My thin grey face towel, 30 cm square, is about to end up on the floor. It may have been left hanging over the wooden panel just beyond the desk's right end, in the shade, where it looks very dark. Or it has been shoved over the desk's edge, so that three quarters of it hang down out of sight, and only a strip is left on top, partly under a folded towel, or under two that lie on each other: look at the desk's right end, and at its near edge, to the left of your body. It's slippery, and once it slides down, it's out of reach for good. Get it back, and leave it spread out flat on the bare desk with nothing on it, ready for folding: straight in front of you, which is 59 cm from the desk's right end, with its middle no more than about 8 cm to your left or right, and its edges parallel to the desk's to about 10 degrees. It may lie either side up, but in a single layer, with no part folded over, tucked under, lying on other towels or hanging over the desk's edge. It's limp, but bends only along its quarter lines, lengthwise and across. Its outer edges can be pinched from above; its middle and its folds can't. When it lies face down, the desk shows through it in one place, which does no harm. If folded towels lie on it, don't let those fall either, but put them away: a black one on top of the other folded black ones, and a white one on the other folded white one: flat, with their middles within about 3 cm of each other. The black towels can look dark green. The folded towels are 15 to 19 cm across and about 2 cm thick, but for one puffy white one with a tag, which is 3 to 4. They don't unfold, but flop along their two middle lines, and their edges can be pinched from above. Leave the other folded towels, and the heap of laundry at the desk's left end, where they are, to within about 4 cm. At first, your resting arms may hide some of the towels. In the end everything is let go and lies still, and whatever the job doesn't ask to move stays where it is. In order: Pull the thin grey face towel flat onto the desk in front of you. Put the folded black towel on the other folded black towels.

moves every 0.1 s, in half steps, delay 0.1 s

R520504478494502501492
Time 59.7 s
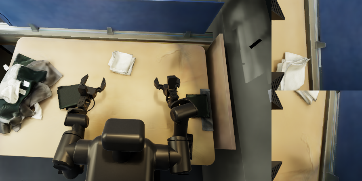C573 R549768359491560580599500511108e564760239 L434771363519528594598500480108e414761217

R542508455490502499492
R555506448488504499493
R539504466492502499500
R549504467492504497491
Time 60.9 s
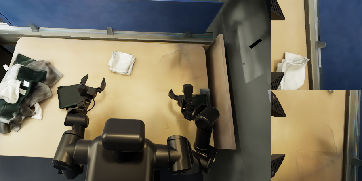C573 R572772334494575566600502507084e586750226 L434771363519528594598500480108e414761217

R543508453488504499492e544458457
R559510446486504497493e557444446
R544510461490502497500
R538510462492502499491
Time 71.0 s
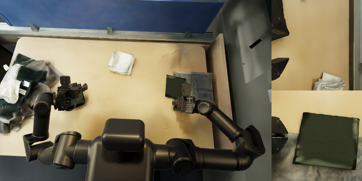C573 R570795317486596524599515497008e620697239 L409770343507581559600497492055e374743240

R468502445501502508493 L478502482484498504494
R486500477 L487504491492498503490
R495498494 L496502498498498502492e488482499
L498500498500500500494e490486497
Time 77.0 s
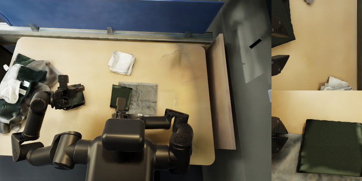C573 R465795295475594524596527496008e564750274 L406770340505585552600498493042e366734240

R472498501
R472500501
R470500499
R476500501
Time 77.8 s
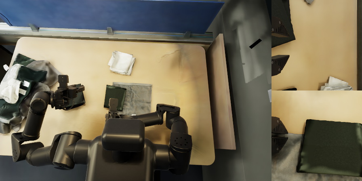C573 R455795294475594524596527497008e553746283 L406770340505585552600498493042e366734240

R482500500
R488500501e490484519
R494498501e496484521
R500498504
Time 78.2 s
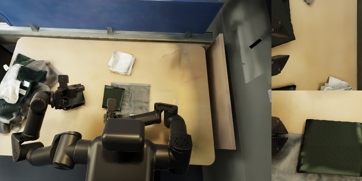C573 R453795294475594524596527497008e551745284 L406770340505585552600498493042e366734240

hold
hold
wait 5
R500498500500500502515
R500496500500500502515
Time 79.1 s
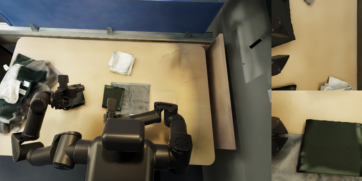C573 R452795294474594524596527497008e551744286 L406770340505585552600498493042e366733240

R510468501502502504525
R520442500505502510517e525472526 Le488484499
R522432500507502511511e530456541 Le488480499
R542450498507500509505 L528510497492502503500
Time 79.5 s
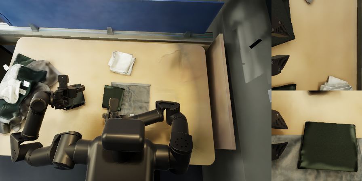C573 R454788294470592527595532496031e555742288 L406770340505585552600498493042e364732241

R558466494505500508500 L558518496484502504500
R562478493503502506500 L566520493484504504500
R561482490503502506500 L564520493486506503500
R569486489503502506500 L566520493484506502500
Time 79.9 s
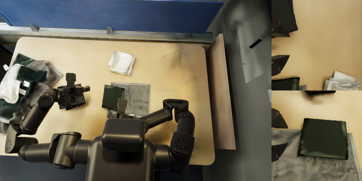C573 R465780293465589530593537497035e567736289 L416773339504590544600500492042e361725249

R575490486503502506500e590470476 L566518495484504502500e503478570
R575490486503500506500e591464470 L564518497484504502494e517500569
R575490486503500506500 L562518495484504504494
R569490491502502504500 L560518498486502501495
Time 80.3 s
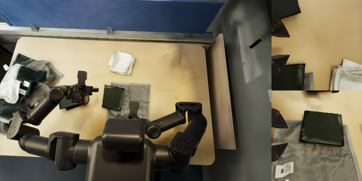C573 R479778291461586533591542497035e583731284 L429777337503594534599501488040e363723262

R547494491 L540512498492502499500e516500537
R537494492500500502500 L528510499492500501500e505486530
R533494492502500504500 L522510500492498503500
R538496496 L530512497492500501500
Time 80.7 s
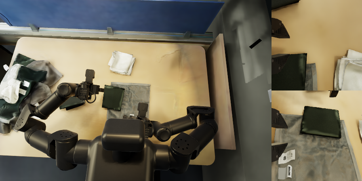C573 R488776290459585534590544497035e596726276 L438779337503596527599501486037e368726270

R529498493500500502500 L522510498494500501500e506490521
R524498495 L518508498e498478520
R514500497 L504506500
R504500498 L500504500
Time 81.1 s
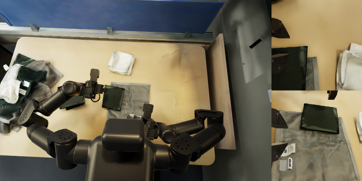C573 R493775289458584535589546497035e603721271 L443780337503597524599501485037e370725275

L494504501
L496504500
L496504500
L496504500
L496504498
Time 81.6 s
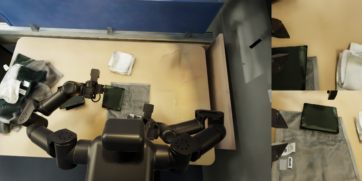C573 R494775289458584535589546497035e603721271 L443780337503597524599501485037e370725275

hold
hold
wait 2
L504518502492498499500
L508534503486498499500
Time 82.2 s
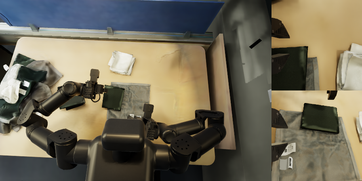C573 R494775289458584535589546497035e603721271 L443781337503597523599501486037e370725275

L508538503486498501500
L506530503490500501500e507484523
L504522502492500501500e499472524
L496516504
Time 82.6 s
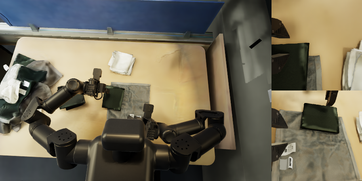C573 R494775289458584535589546497035e603721271 L445788337503599515599499487037e373726279

L500516502
L500516502
L502516498e495482507
L500516498e493476509
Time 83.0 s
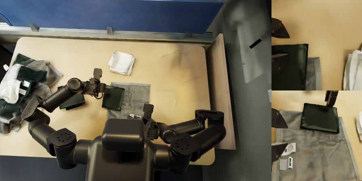C573 R494775289458584535589546497035e603721271 L445791337502599514599499487037e373724280

L496508502
L498502502500500500463
L500500502500500500463
L498500502500500500471
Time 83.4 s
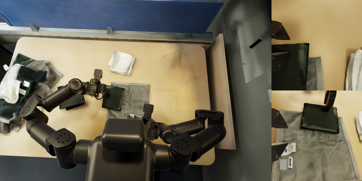C573 R494775289458584535589546497035e603721271 L445793337502599513599499487020e372722281

L498500502500500500489
L498500502500500500491
L500500502500500500491
L500500500500500500491
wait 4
L490476501500496500491
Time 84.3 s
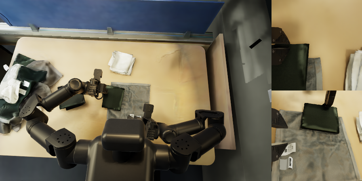C573 R494775289458584535589546497035e603721271 L444793337502599513599499487009e372721281

L478452502500494500491
L467438510502492500491
L465438510502492500491
L457444509500490500491e473448489
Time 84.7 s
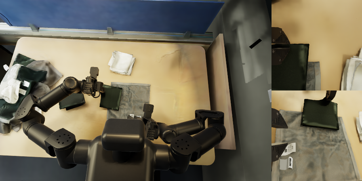C573 R494775289458584535589546497035e603721271 L440784337502599513600499491009e369717279

L451448509502488500491e470444483
L437458511502486502491
L436466507500484502491
L450476505500488500491
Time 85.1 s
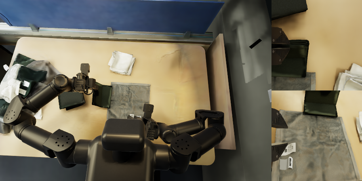C573 R494775289458584535589546497035e603721271 L429775338501599513600499500009e363708275

L449476509502486500491
L445478508500486500491
L445478508500486500491
L468486505500492500491
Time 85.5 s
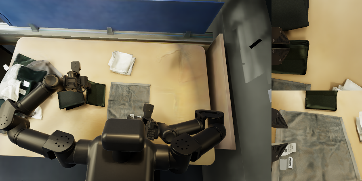C573 R494775289458584535589546497035e603721271 L419771339499599513600500509009e360704270

L474488505502494500491
L474490503500494500491
L472488505500494500491
L478490504500494500491e495482492
